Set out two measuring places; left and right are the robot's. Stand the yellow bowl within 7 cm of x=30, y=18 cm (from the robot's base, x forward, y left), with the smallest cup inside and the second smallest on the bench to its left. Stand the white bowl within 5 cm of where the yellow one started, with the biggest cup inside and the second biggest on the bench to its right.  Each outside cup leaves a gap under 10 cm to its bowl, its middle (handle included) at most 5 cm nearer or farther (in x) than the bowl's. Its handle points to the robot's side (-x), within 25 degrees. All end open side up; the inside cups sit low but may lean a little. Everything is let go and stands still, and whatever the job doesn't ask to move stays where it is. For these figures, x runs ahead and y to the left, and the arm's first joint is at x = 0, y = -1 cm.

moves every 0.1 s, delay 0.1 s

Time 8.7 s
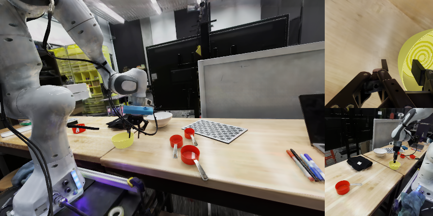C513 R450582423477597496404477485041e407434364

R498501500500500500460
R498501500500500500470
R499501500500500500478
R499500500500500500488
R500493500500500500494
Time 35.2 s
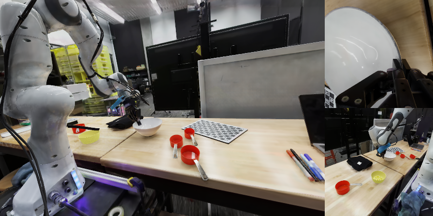C513 R454576455533589469434545560007e404439388

R496464499
R495469498
R494474497
R494478497
R493479497
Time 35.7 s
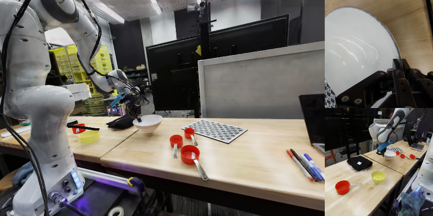C513 R455572455533590470434545561007e404438385

R494481497
R495486497
R497492497
R499499498
R500503499
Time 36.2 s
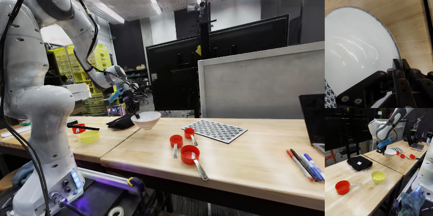C513 R453566455532589469434545560007e402437382

R500504499
R500504500
R500504500
R500504500
R500504500
R501503500
R501502501
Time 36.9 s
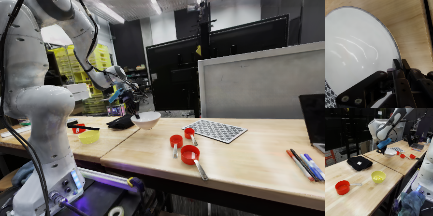C513 R453566454532589468433545559007e402437382

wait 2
R501500502
R501500502
R501500502
R501500502
R501500502
R501500502
R494497497500506500493
R487494491500512500493
R477493483499518500493
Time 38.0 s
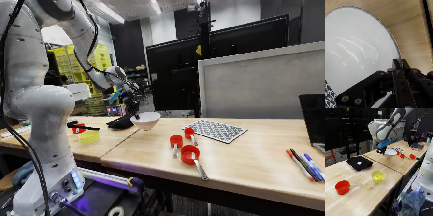C513 R453567454531589468435545561007e402437382

R469491476497523499493
R464490472496525499493
R461489471496526499493
R461492469496526499493
R462495468496526499493
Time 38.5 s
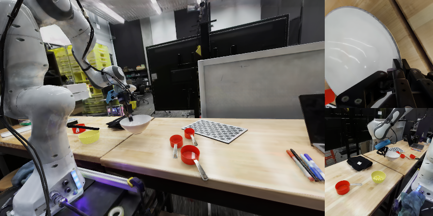C513 R442567448520589459455545577007e401437382

R472496473497519499493
R477503474498512499493
R480507476498506499493
R480510477498504500493
R483509482
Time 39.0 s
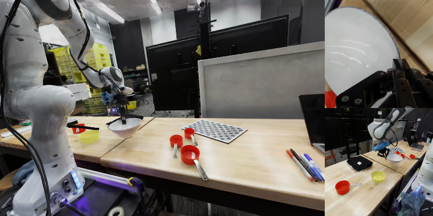C513 R434569442512588454470548583007e400436381

R487510487
R491510490
R493510492
R494510493
R494511494
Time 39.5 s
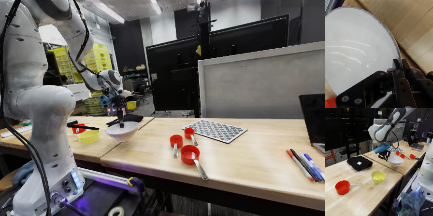C513 R431572439511588453471548583007e400436381

R495512494
R496513494
R496510495
R497507495
R497504495
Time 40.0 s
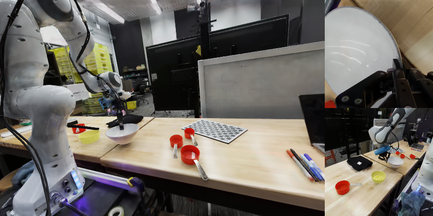C513 R431575439511588454471548583007e401437383

R497503495
R497502495
R497502495
R498502496500500499519
R499501498500500499519
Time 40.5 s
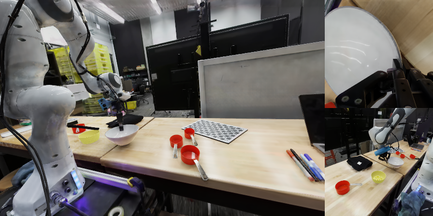C513 R430576438511588453472548583007e401437383

R500500499500500499519
R501499499500500500510
hold
hold
hold
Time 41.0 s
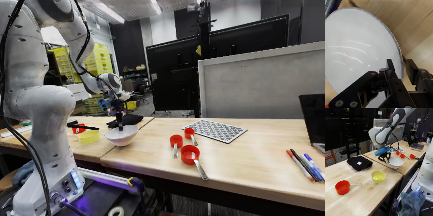C513 R430576438511588453473548583026e400437383

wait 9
R499491505
R498482510
R497469515501497500500
R495459520501495501500
R506459515503490503500
R516463508504486504500
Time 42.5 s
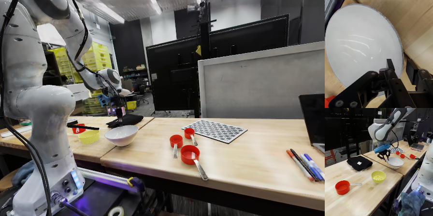C513 R430571440512588454471547583026e400436380

R529474499504484505540
R539483492504483504540
R543492487505483505540
R543498487506482505540
R542501488507482505537
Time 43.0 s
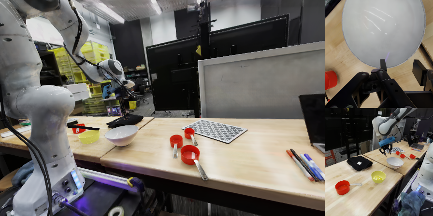C513 R443560440516591463451540577050e398434369

R542502489507482504528
R542502490508481504520
R542502490508481504511
R542502490508481504500
R542502490508481504500
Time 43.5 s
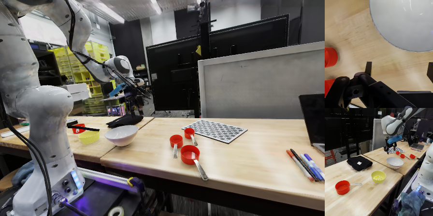C513 R458560435517595472434532568083e399433363

R543501491508481504500
R543501491507481504500
R544501492507481504500
R544501492507482504500
R544502493508482504500
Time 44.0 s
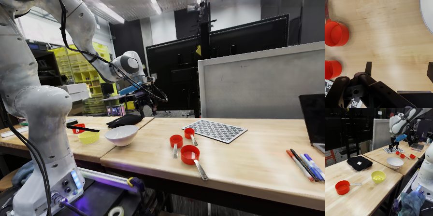C513 R476560429516598485417522551083e401434359

R545502494508483505500
R546502496508483505500
R549503497507483504500
R553503497506483503500
R555504497506483503500
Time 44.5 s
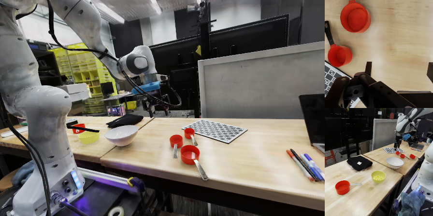C513 R490559423512599499406511531083e404434357

R557505497505483503500
R558505497505483503500
R559507497504482502500
R557508496504483502500
R546508498501488502500
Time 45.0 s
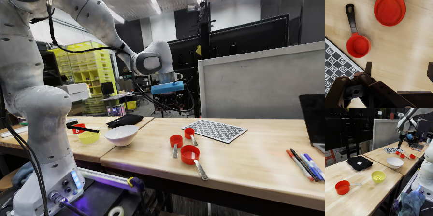C513 R506559419505599511401504510083e410435364

R540509499500489502500
R535509501500490502500
R532509502501491502500
R530508501501493502500
R525507502501495502500
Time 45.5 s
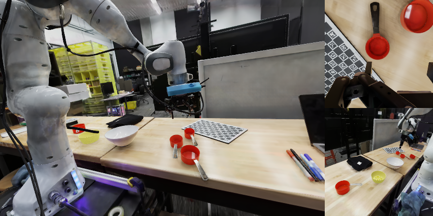C513 R516561416502599514400503497083e416438373

R521507504500496502500
R519507506500496502500
R518507507501496502500
R519507506501496502500
R519507505501497502500
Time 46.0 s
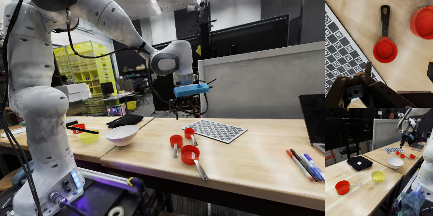C513 R521562414500599516401501490083e420440377

R518507505501497502500
R515506507
R512506508
R510505509
R509504509
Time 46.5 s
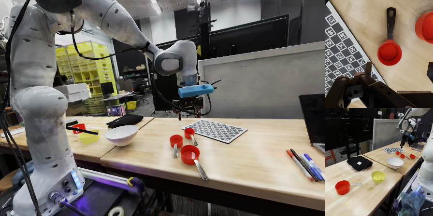C513 R523563413498599516401501486083e422441379

R509504509
R509504508
R508504506
R506504504
R503503502
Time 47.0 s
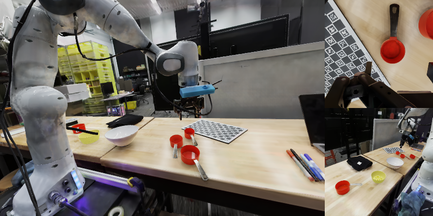C513 R525564415498599517401500486083e424442381

hold
hold
R499498499
R498497499
R498498500
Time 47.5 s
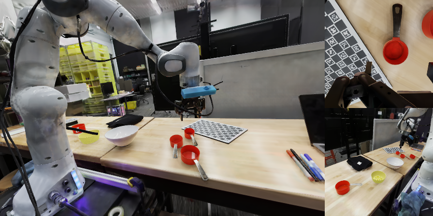C513 R526565415497599516401500486083e425443382

R498498500
R498498500
R498498501
R498498501
R498498500
R498498500
R498498500
R498499500
R498500500
R498501499
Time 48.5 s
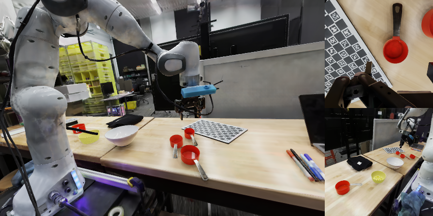C513 R526564415497599517401500486083e425443382

R498502499
R498502499
hold
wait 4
R499510502
R498521503
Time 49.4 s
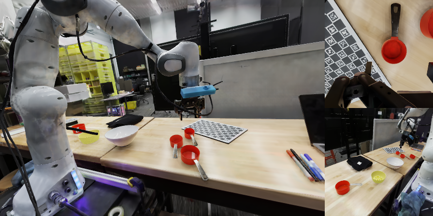C513 R525564415497599517401499486083e425443382

R498535505499501499500
R501545506
R504547505
R507545503
R510538502
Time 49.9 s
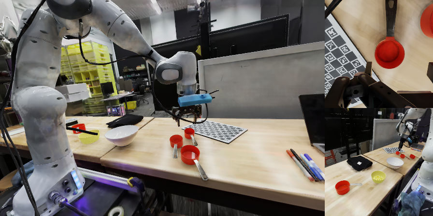C513 R522573418496598518401498487083e426444384

R511532501
R511523500
R512516500
R512511500
R512508500
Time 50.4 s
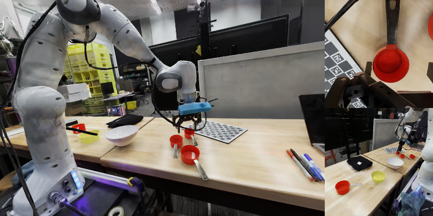C513 R521582419496599517401498487083e430448389

R512507500
R512507500
R511507500499501499460
R508506500499500499460
R506505501500500500460
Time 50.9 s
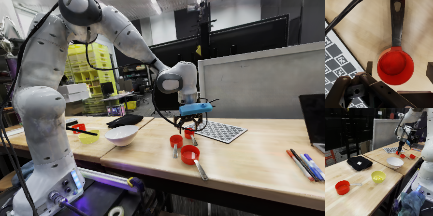C513 R523583418497599516401499487076e431449390

R503502501500500500460
R501500501500500500460
R499499500500500500460
R498492499500500500460
R498484499500500500460
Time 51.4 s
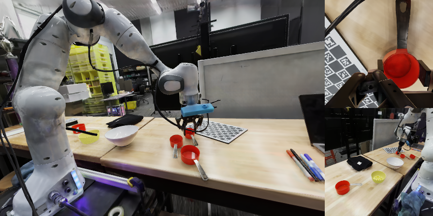C513 R524585419498599516401500487053e432450391

R498471499
R496458499
R493453497
R489452497
R487465497500501503490
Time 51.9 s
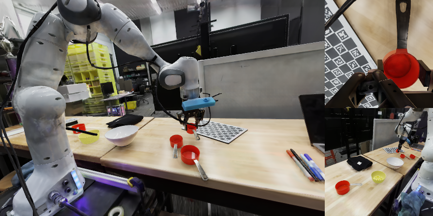C513 R527577420500599517401502487053e430448388

R486478496499501503490
R486488495498501503490
R486494494498501503490
R486495495498501503490
R486495495498500503490
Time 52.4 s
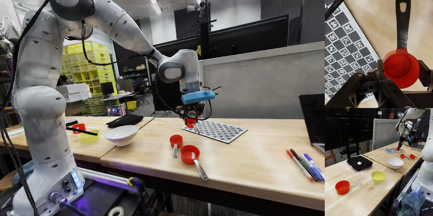C513 R527570420500598518401503487053e427445385

R487495496498500503490
R490495497
R493496498
R497498499
hold
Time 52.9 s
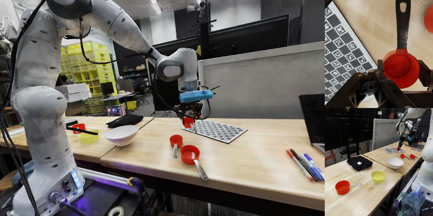C513 R524569419497599516401499487053e426444384

hold
hold
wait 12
R494494502
R486486503498500499490
R474479506497501499490
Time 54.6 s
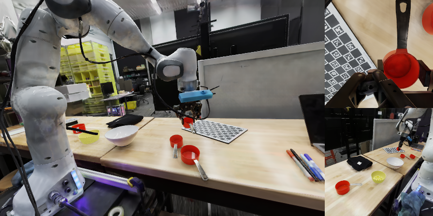C513 R523569419497599515401499487053e425443383

R462473508
R451472508499502500490
R445474505499502500490
R442478504
R440482504500502500490
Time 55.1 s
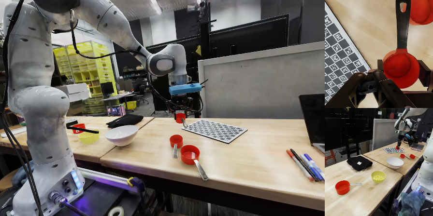C513 R513563422498600508401500487053e418439377

R440487505500502500490
R440490506500502500490
R440492508500502500490
R441494508500502499490
R442494508499502499490
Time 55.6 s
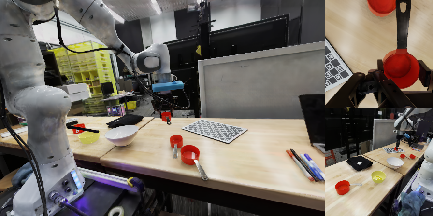C513 R495560425498600503401499489053e409435366

R442495507
R443495507499501499490
R443495506499501500490
R443495505499502500490
R443495504498502500490
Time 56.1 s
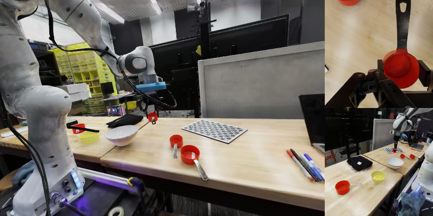C513 R477560429499600499401499490053e403434358

R444495503
R444495503498501499490
R444495503498501499490
R445495502497501499490
R445495502497502500490
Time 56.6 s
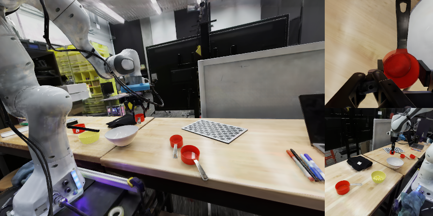C513 R458559433500600494400499491053e398434353

R447496502497502500490
R447496502497502500490
R447497502
R446497503498502500490
R445497503498502501490
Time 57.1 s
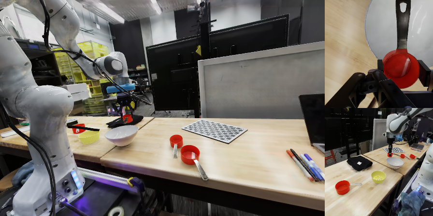C513 R441559437502599489400501491053e394434350

R444497503498502501490
R444497503497503502490
R444497503497503502490
R445497503497503502490
R446497504497503502490
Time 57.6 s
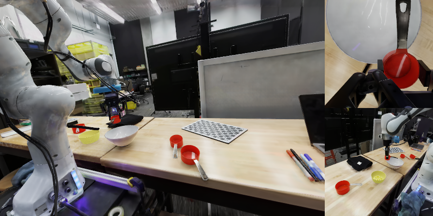C513 R424559439503599484400501492053e392434350

R446497504497503502490
R447496505497503502490
R447496507496503502490
R448498508496503502490
R447499509495503502490
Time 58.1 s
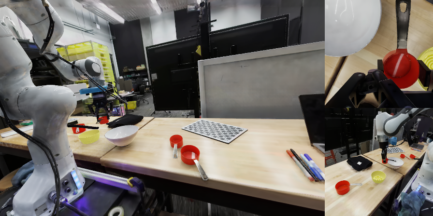C513 R404559442504598481400502493053e391434351

R448504509494503502490
R450507508494503502490
R462508506495503503490
R468511505495503503490
R473512504496503503490
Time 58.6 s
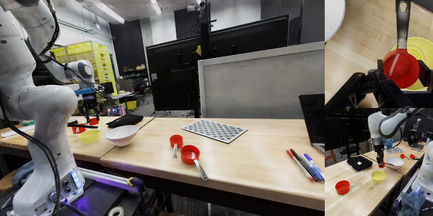C513 R390560445504597477400503493053e390433356

R475512504496503503490
R476512504497503502490
R480509504498503502490
R482509504499502502490
R485508505499502503490
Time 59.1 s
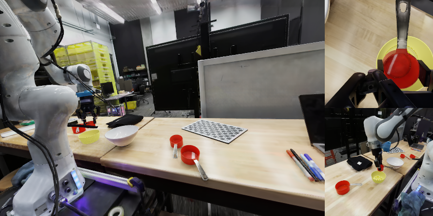C513 R383564445504596472400503494053e390433364

R486509505500502503490
R486510505500503503490
R485510505500503503490
R485510504500503502490
R487507504501503502490
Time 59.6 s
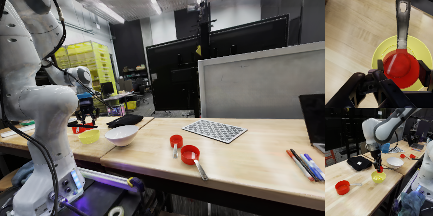C513 R381567446504596471400502494053e390434367

R489505504501502502490
R491503504501502503490
R492502504501502503490
R492501504501502503490
R492501503501502503490
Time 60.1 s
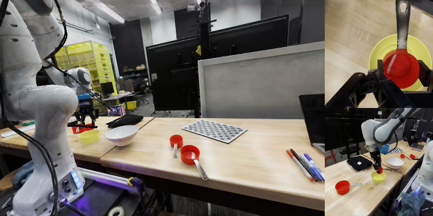C513 R380568446504595470400502494053e390434369

R493501503
R495501502
R497501501
hold
hold
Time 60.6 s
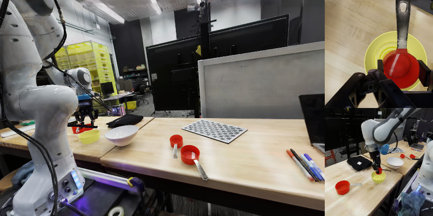C513 R378568447501596471400500496053e390434369

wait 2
R500510500503500500490
R499519500505500500490
R499526498504500499490
R500528494
R501525494
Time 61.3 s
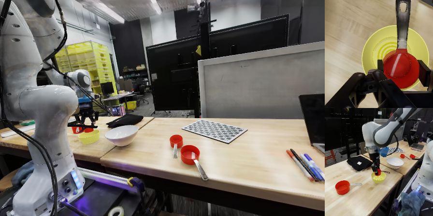C513 R377572448501597475400499496053e390434371

R502520495
R503516496
R504513496
R504512496
R505509495
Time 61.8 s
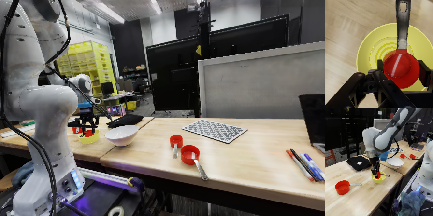C513 R376579448500597475400498496053e390435377

R505509495
R506509495
R506509495501501497490
R506507495501501497490
R506505495501501497490
